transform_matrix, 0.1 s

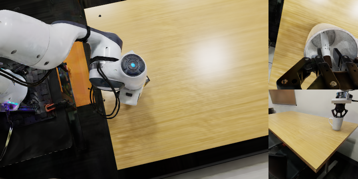R 505 -169 96, -1 0 -100, 97 25 -1, 31. Camera 442 -394 1193, 6 21 -98, 96 -28 0
matrix: -0.251 0.968 -0.006 0.505 0.968 0.251 -0.004 -0.169 -0.003 -0.007 -1.000 0.096; gripper: 0.031

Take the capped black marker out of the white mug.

matrix: -0.251 0.968 -0.007 0.505 0.968 0.251 -0.004 -0.169 -0.002 -0.008 -1.000 0.096; gripper: 0.027
